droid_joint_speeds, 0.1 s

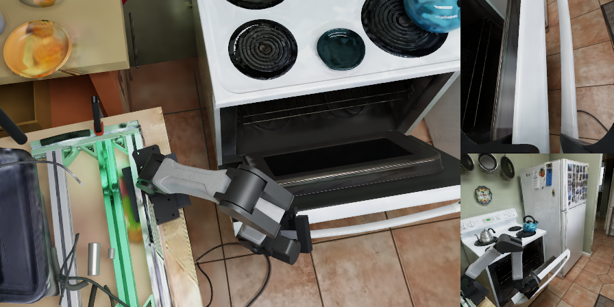R joints -45 143 47 29 -40 -19, 285 -146 -188, 66 25 -71, -14 -88 -44, 68. Camera 53 -413 1173, 12 34 -93, 95 -32 0

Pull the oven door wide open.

[-0.38, 0.55, 0.59, -0.30, -0.35, -0.28, 0.08]
